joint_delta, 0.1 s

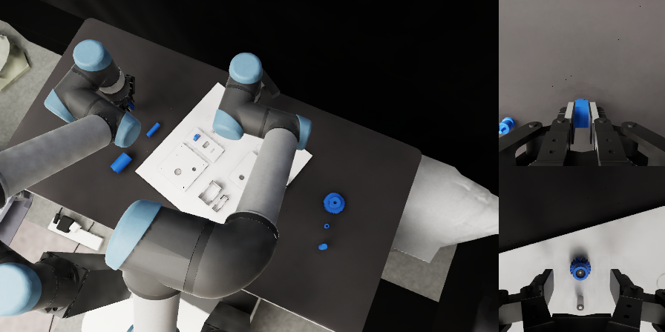R joints -175 -53 87 -123 -90 38, 662 -60 48, -1 0 -100, -55 -84 1, 52. L joints -190 -68 112 -134 -90 -100, 557 286 48, 0 0 -100, 100 0 0, 12. Camera 269 -231 1130, 22 9 -97, 39 -92 0

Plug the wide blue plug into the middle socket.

R499494497503501499501 L500500500500500500488
